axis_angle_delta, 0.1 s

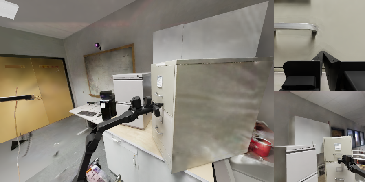R 509 -315 480, 69 -71 18, -72 -70 1, 0. Camera -92 -500 731, 81 53 -23, 54 -84 -5

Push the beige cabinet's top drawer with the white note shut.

position: 0.3 -0.4 -0.1; rotation: 0.49 0.51 0.71 0.3
